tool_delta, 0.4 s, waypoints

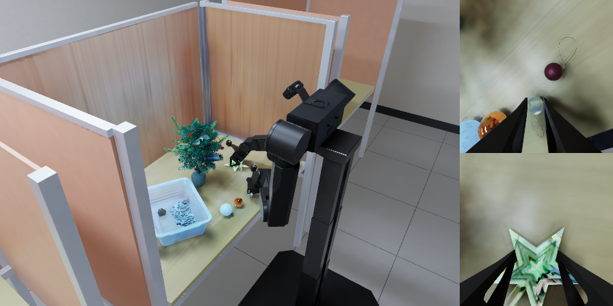R 25 1179 1633, -45 87 22, 45 0 90, 67. L 106 1170 1355, -35 90 28, 92 26 29, 25. Camera 1197, 0 56 83, 100 0 0

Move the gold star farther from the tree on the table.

R500500500500500500481 L509473506505503501489
